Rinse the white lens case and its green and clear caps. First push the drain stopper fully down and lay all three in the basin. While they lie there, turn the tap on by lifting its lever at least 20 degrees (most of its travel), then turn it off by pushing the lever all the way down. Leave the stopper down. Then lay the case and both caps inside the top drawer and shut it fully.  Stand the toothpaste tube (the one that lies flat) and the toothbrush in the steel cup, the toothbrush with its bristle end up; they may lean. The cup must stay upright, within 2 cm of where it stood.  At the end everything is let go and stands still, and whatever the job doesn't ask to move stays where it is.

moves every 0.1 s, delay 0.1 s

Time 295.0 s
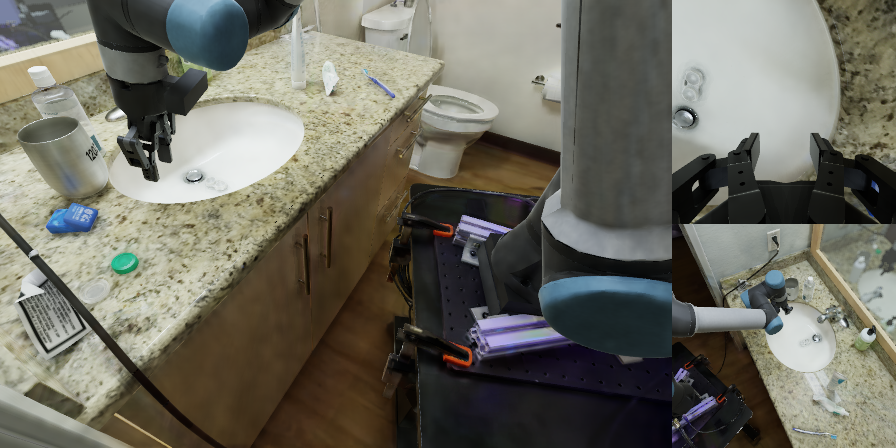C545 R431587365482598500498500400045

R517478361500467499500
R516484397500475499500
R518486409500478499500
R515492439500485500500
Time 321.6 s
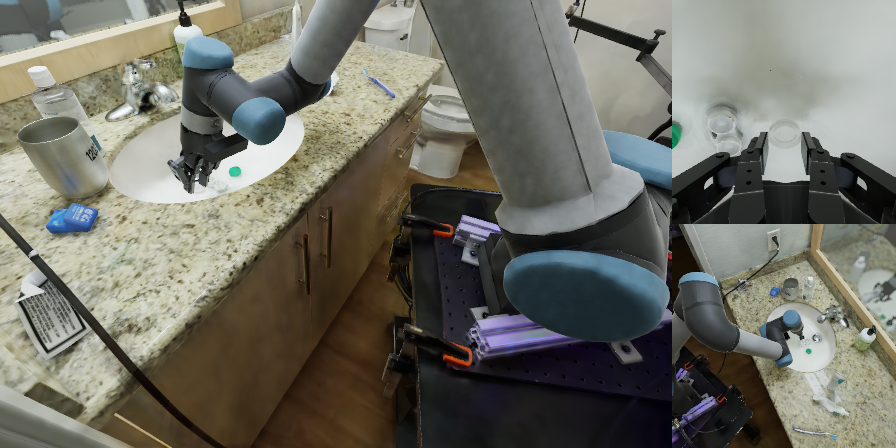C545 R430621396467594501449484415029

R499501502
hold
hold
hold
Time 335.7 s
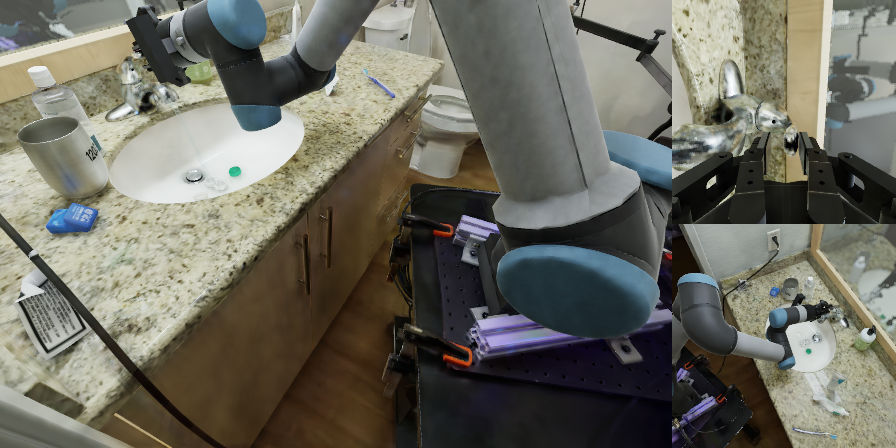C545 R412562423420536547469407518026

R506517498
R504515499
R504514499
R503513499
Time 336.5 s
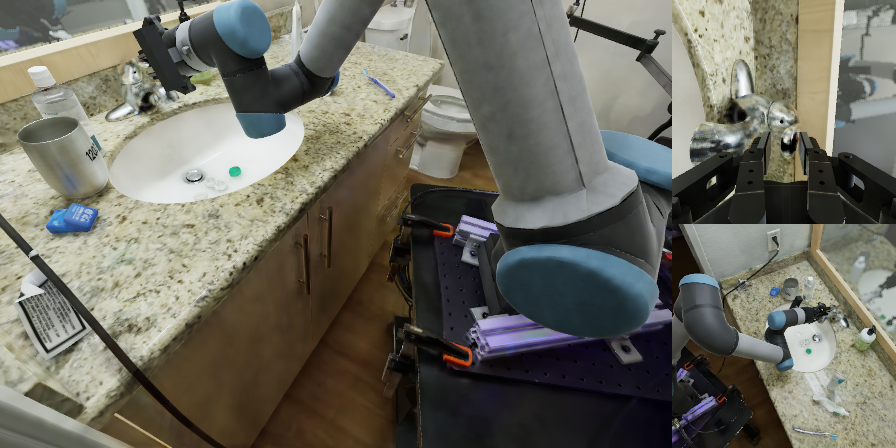C545 R414566422420537547468407519026

R500503500
R501500500
R501497499
R504494498
R506491497
R507490496
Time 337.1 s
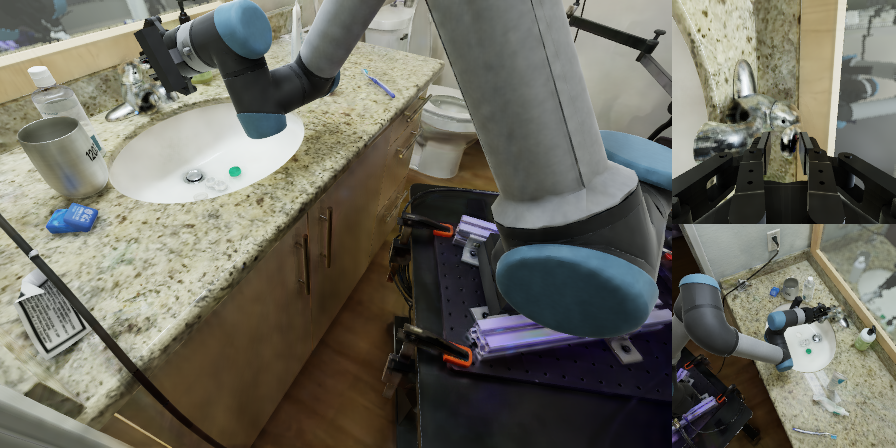C545 R414566422420538547467407519026

R508490496
R507489496
R506489496
R506489496
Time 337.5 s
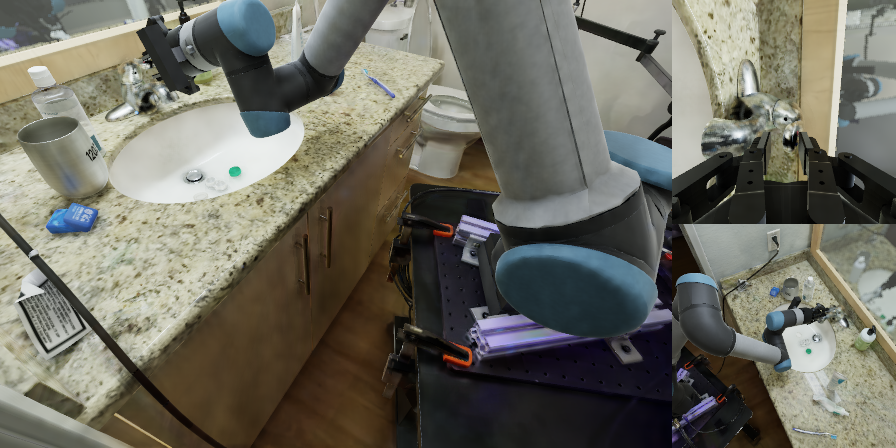C545 R416565421421539547466408520026

R505489497
R504489497
R504489497
R503488498
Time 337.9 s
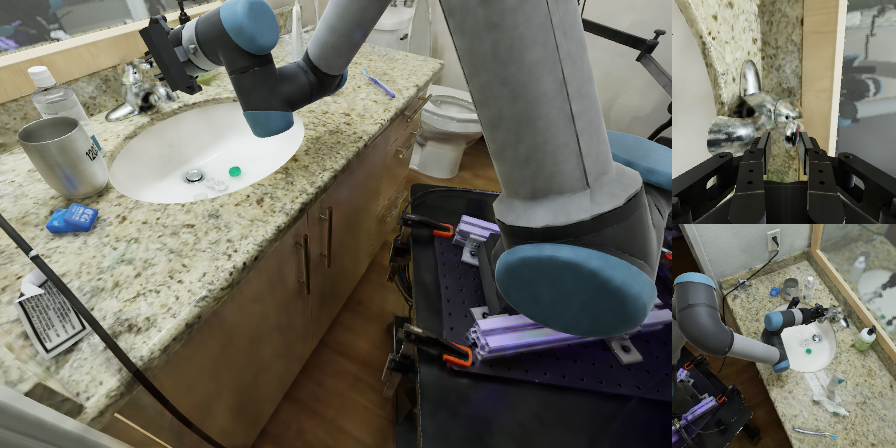C545 R418565420421539546466408520026

R503488498
R503488498
R502488498
R502489498
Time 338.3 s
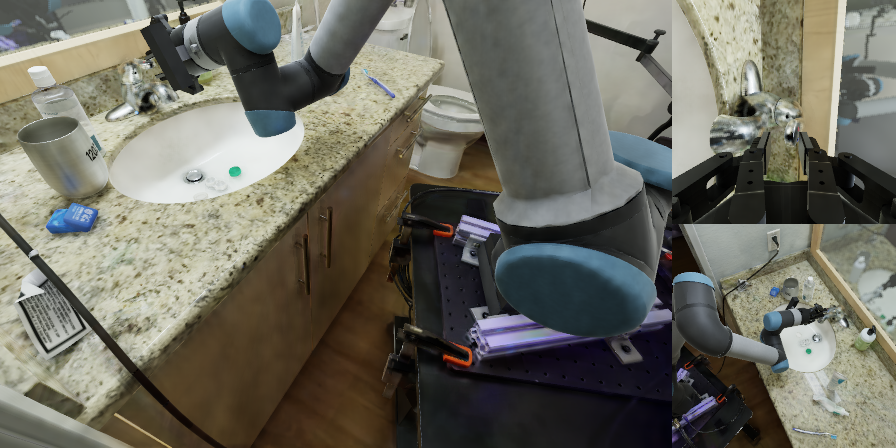C545 R418565419421540546466408520026

R502489498
R502489498
R503489498
R503488498
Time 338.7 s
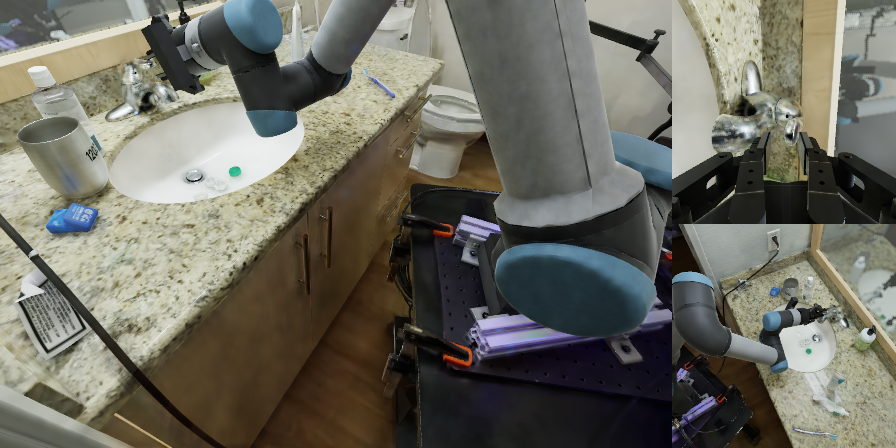C545 R419564419421540546466408520026

R503488498
R502489499
R501489499
R500490500
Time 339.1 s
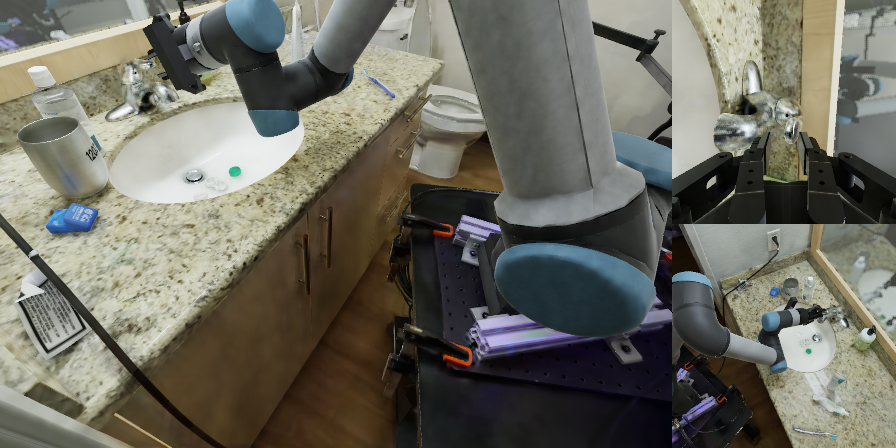C545 R420564418421540546466408520026

R499490500
R499490500
R499491500
R499492500
R499495500
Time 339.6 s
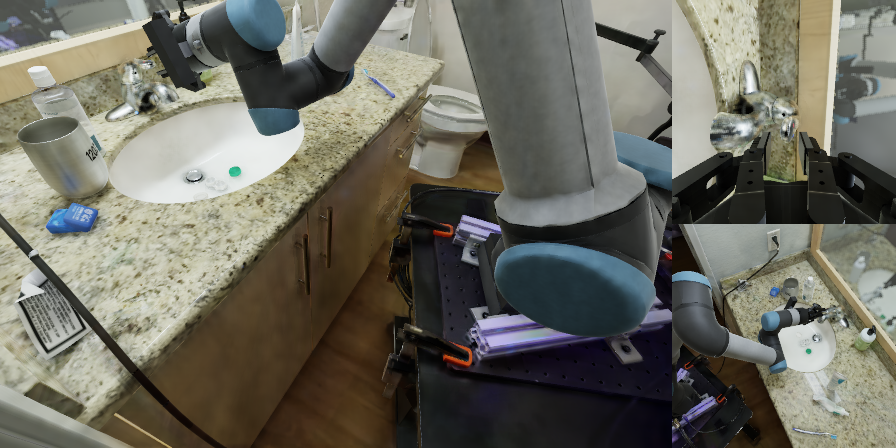C545 R420562418421539547467408520026

R499497500
hold
hold
hold
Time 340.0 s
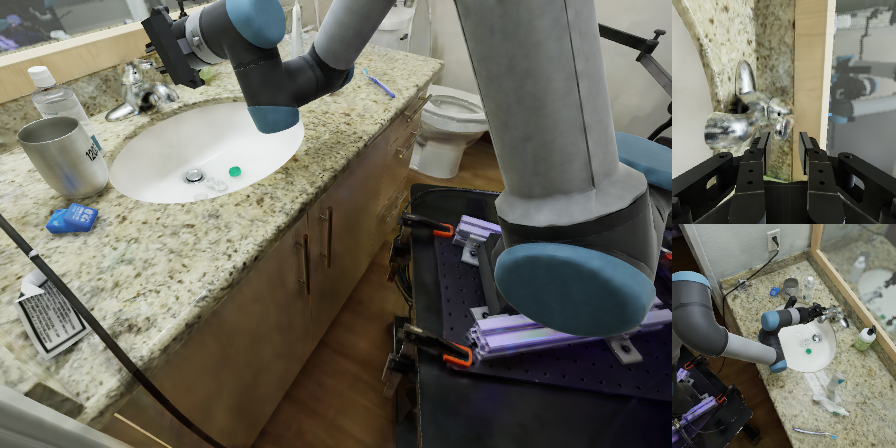C545 R420561418420538547467407519026

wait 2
R500502500
R500502500
R500502500
R500502500
R503503503
R510504511501500497500
R522506523501500493500
R538509536502500489500
R557511549502500484500
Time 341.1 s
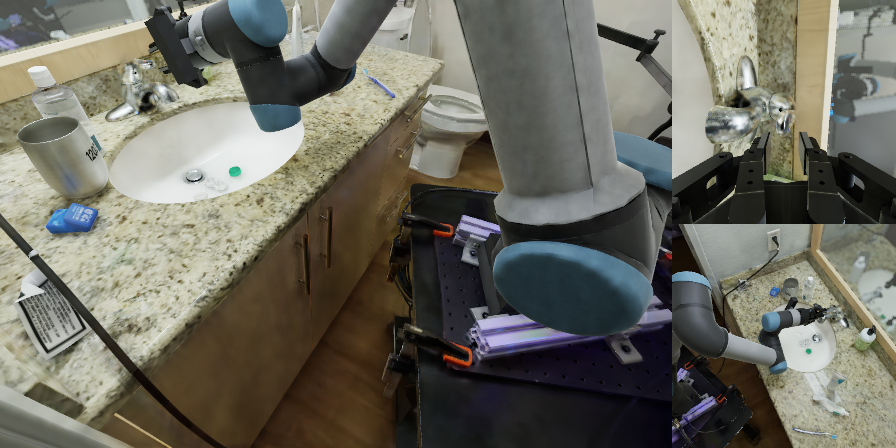C545 R422562421421539547465408519026

R575513559501500480500
R594515565500499478500
R611518565498498476500
R590514549498498481500
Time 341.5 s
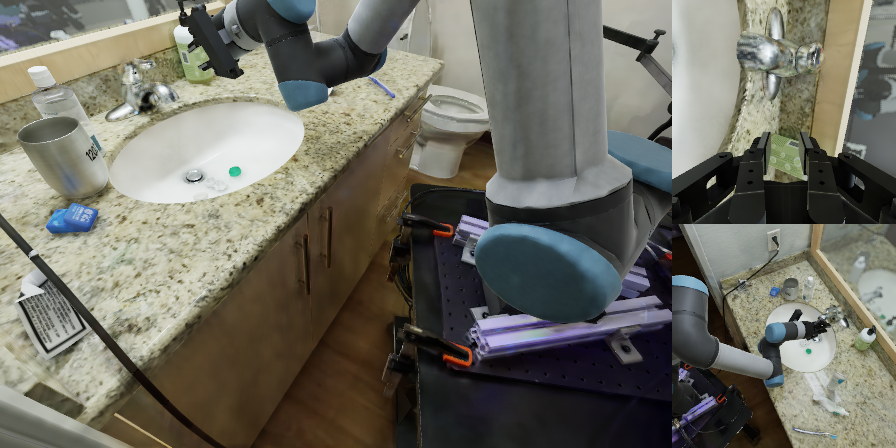C545 R438565434428551548452414518026

R601515544497497481500
R611516538495496482500
R628518532493495482500
R604514522494496486500
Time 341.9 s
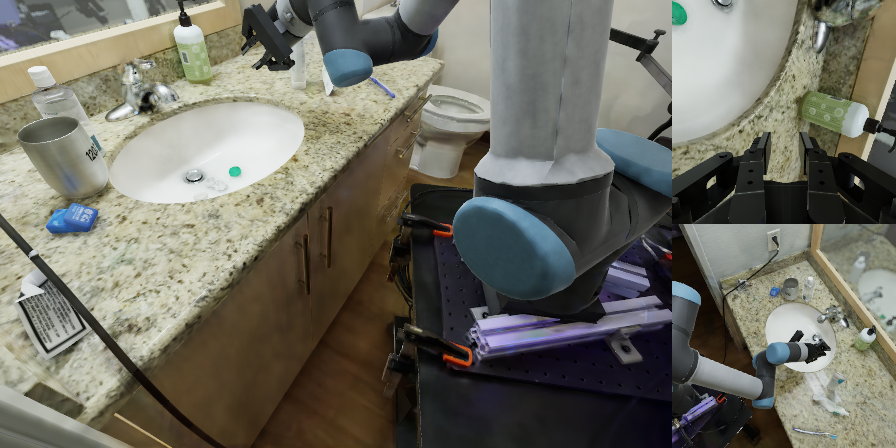C545 R463569447437563545437424519026

R611515513492495488500
R615515503491495490500
R623515494490494493500
R627515483489494496500
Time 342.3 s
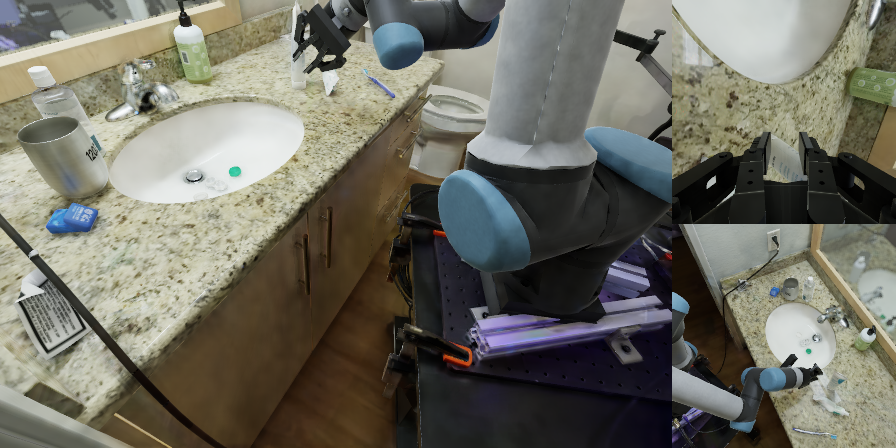C545 R490573452443573538428433520026

R622513473490494499500
R612511464491495503500
R599508459493496506500
R584506457495498509500
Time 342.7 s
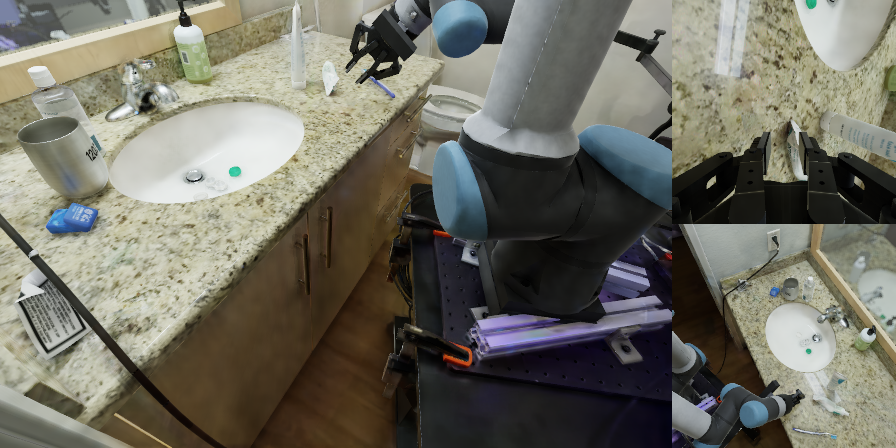C545 R520576447443577528426437523026

R570504457497499511500
R557503460499501511500
R545502465500502511500
R535501470501502510500
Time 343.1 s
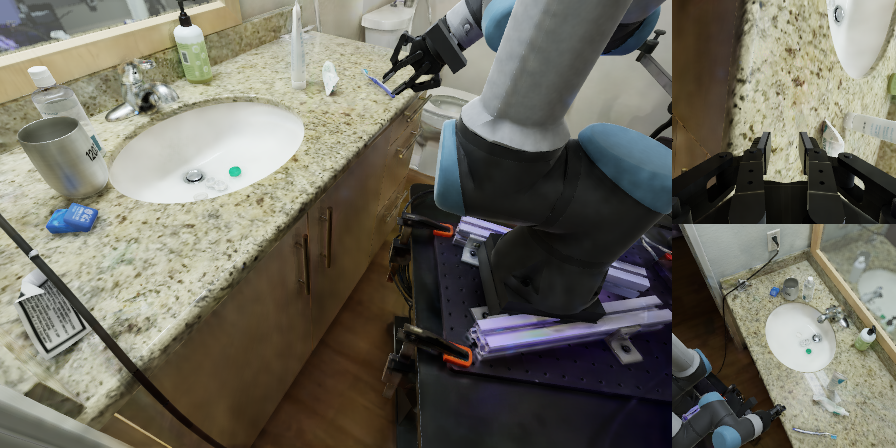C545 R539578437437574525430432524026

R526501477502502509500
R517500483502502507500
R510500489501501504500
R505500493
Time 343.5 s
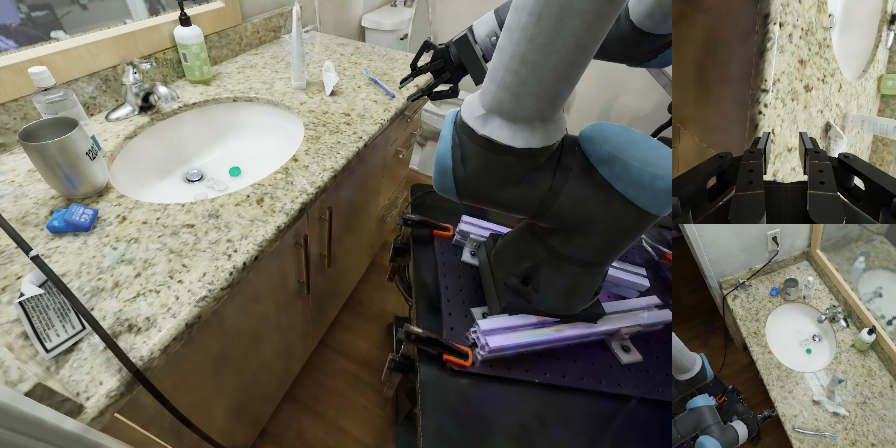C545 R546578431432569527436427524026

R502500496
R501500497
R500500498
hold
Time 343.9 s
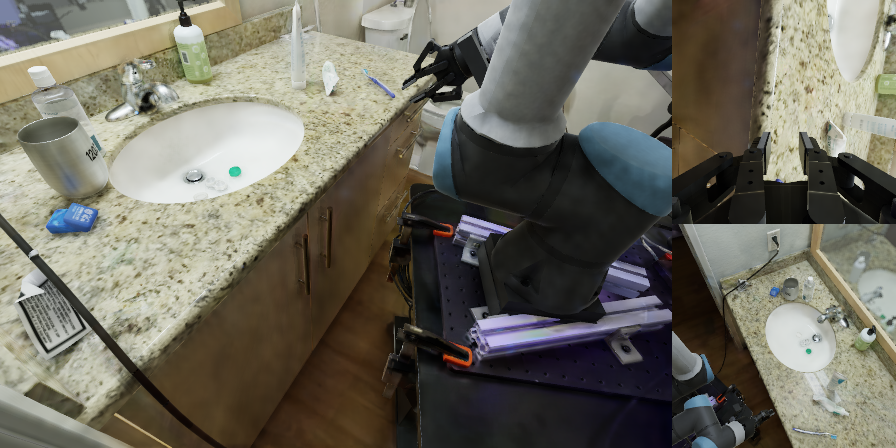C545 R547578430432568527437426524026

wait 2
R502500504501501501500
R508501517501501502500
R518503535502502505500
R529507557503503507500
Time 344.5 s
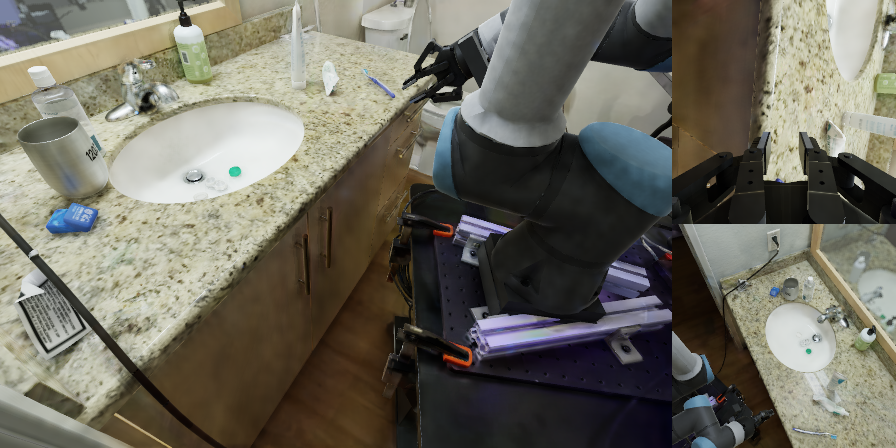C545 R547578431431567528438426524026

R542513577504505510500
R554523593505506511500
R563536601506507513500
R552532580505506510500
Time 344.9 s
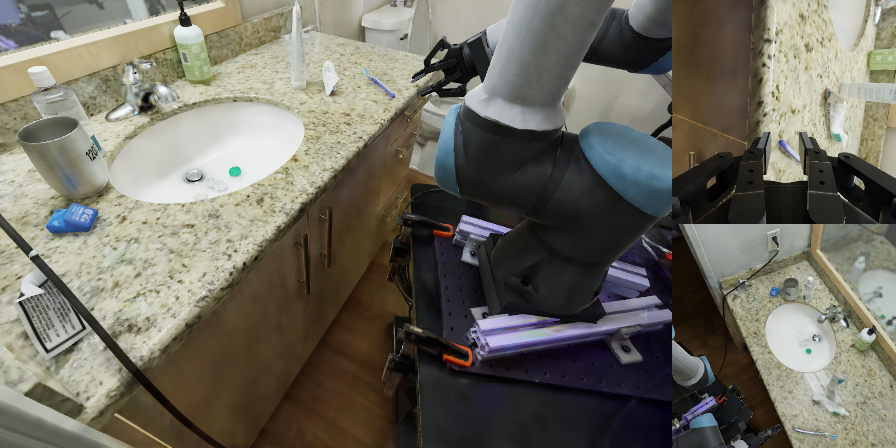C545 R556580447427561532444421524026

R555543579505506510500
R557553575505507511500
R560562573506507511500
R559567566506507511500
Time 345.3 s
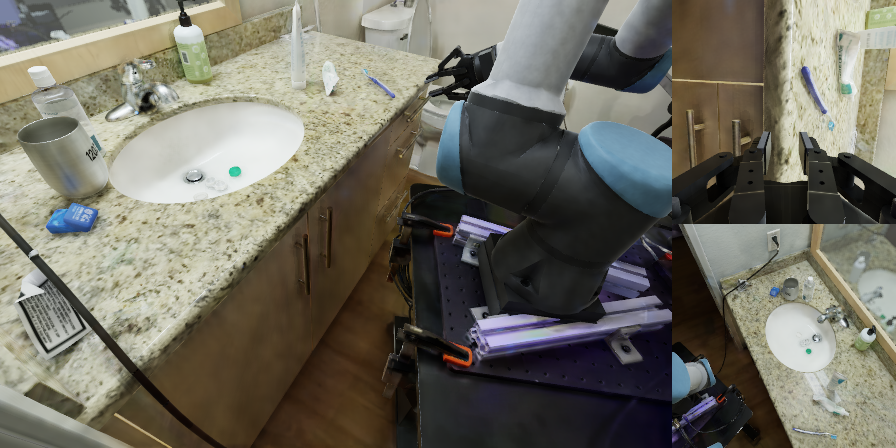C545 R569590467424552538453415524026

R552564555506506509500
R540552540504505507500
R526536526503503504500
R515522515502502502500
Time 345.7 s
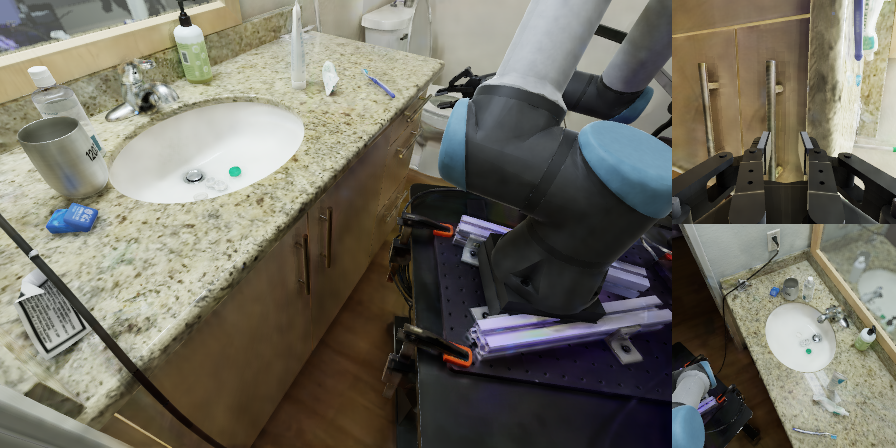C545 R582604480422544544462410522026

R508512508
R504506505
R502504503
R502503502
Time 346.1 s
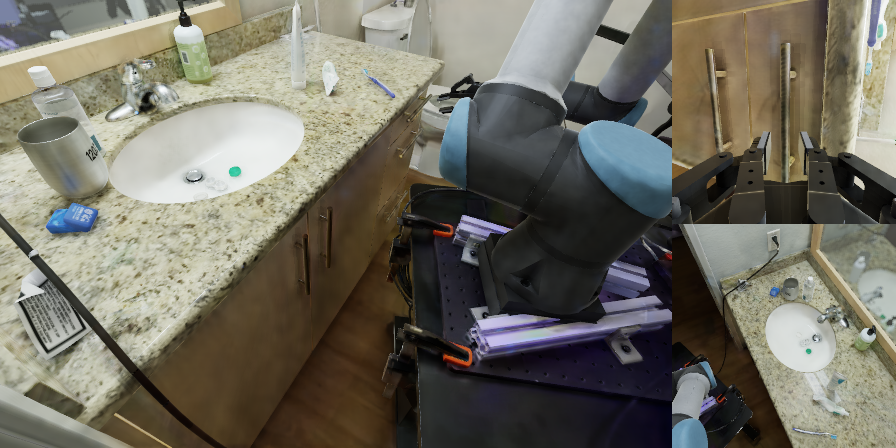C545 R584608483422543546463409522026

R501502502
hold
hold
hold
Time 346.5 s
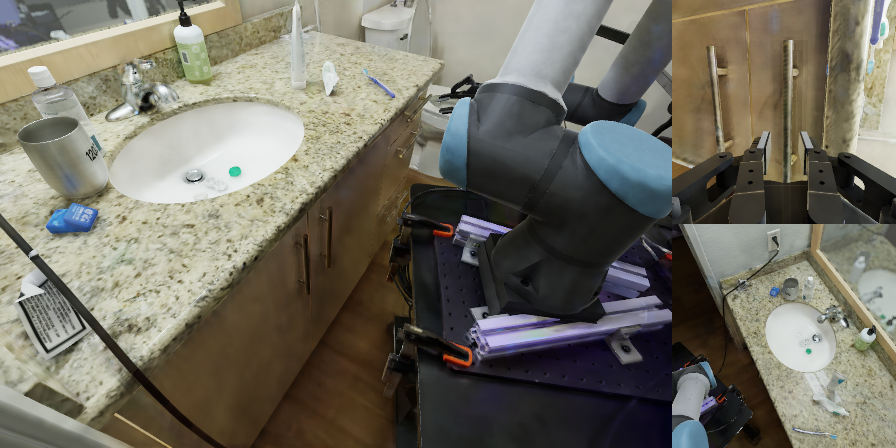C545 R585609483422543546463409521026

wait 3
R495502502
R490504505
R486506508
R483508510
R481509511
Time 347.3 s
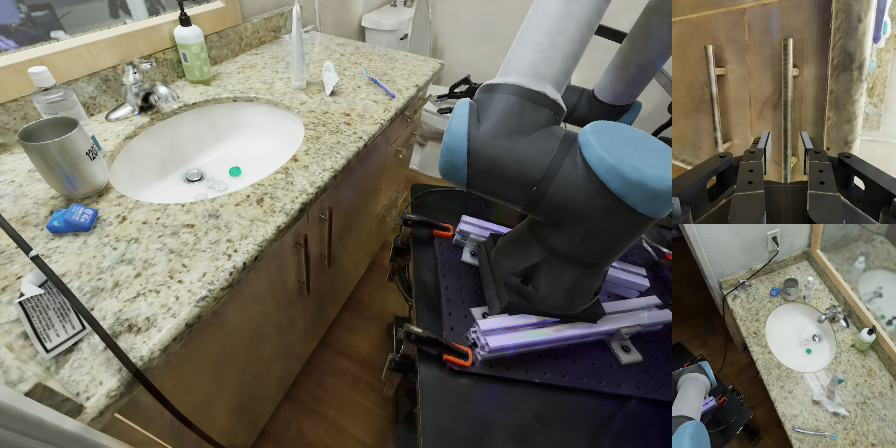C545 R583610484422543546463410522026

R484508509
R483508509
R483508509
R482509510
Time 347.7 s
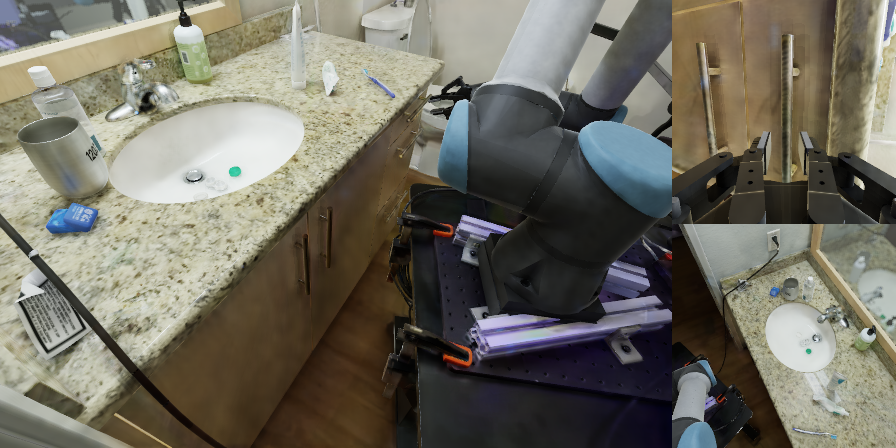C545 R579612487422543546463410522026

R481509511
R480510511
R484508509
R487507507
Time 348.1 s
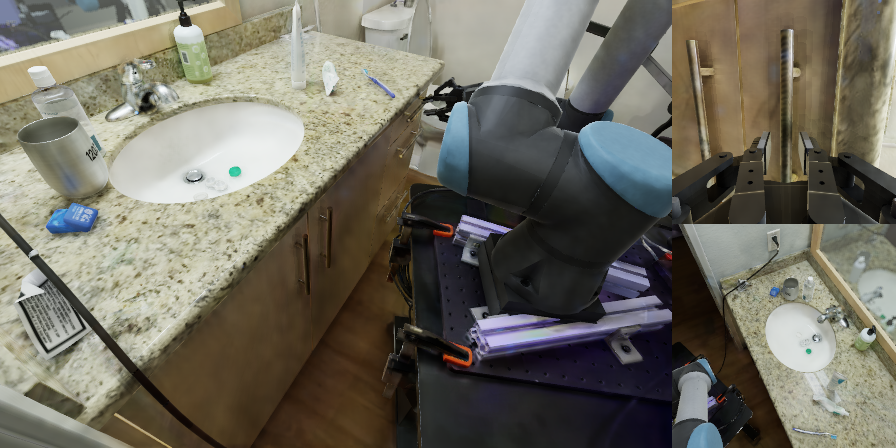C545 R575614489422543546463410522026

R490505506
R493504504
R495503503
R496502502
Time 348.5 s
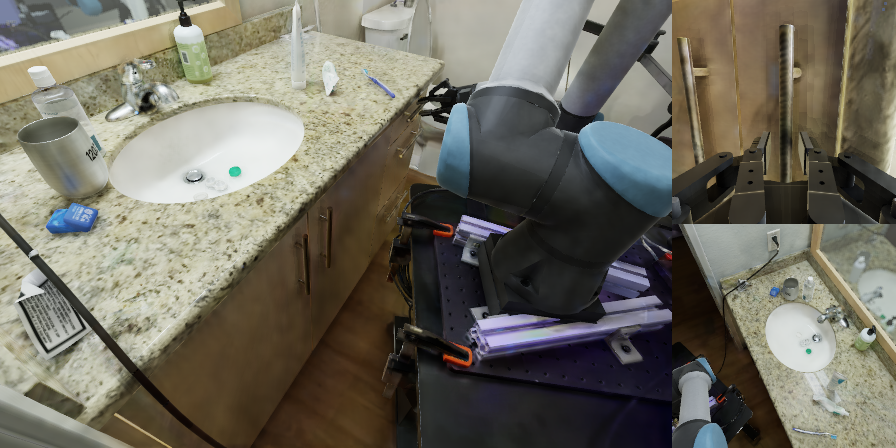C545 R572615491422543546463410522026

R498501501
hold
hold
R499501500500500500490
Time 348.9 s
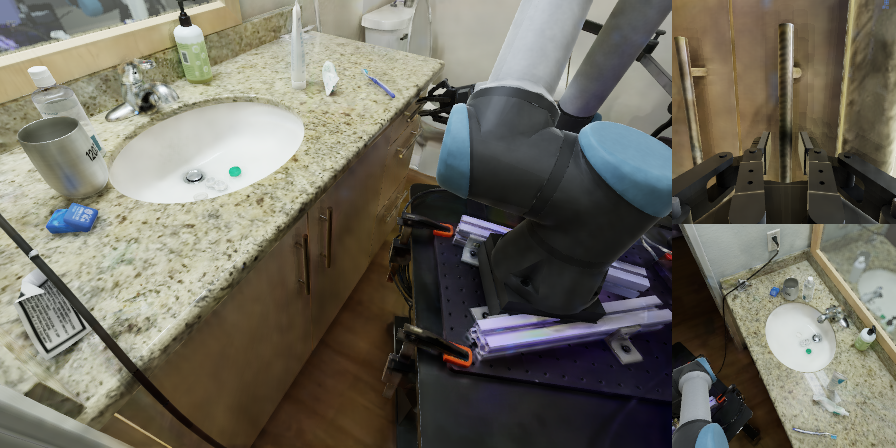C545 R572615491422543546463409522026

R499501500500500500490
R499501500500500500490
hold
hold
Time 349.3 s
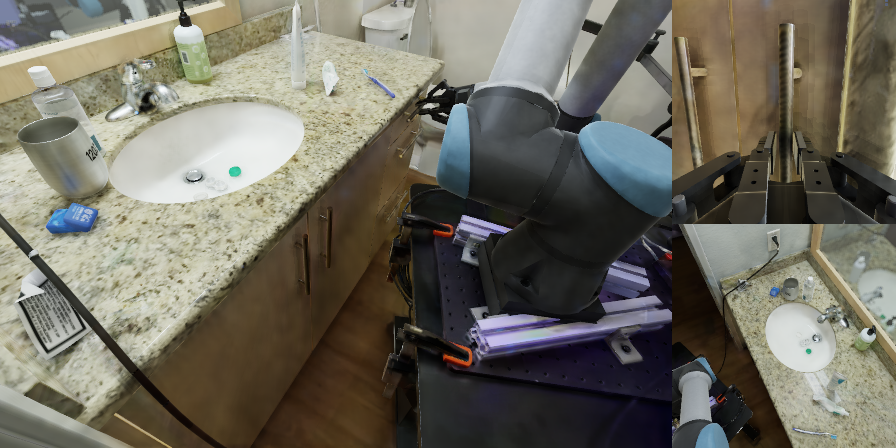C545 R571615491422542546463409521016

hold
hold
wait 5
R501500500500500500490
R501500500500500500490
